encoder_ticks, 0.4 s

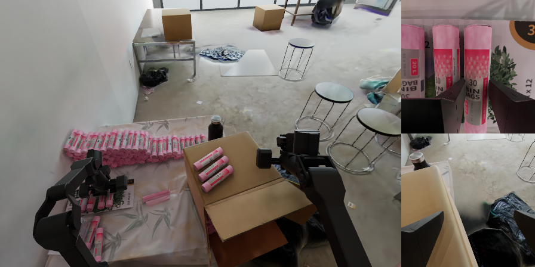R joints -1 69 76 -44 0 1, 356 -292 295, 80 -2 -60, -3 -100 -1, 86. L joints 17 108 75 -50 0 5, 351 393 33, 12 3 -99, 21 -98 -1, 22. Camera -61 -25 819, 71 1 -71, 0 -100 -1
2037,2838,2918,1549,2048,2058,86,2244,3276,2898,1481,2051,2103,22

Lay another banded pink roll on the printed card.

2037,2838,2918,1549,2048,2058,86,2245,3276,2891,1490,2054,2106,32
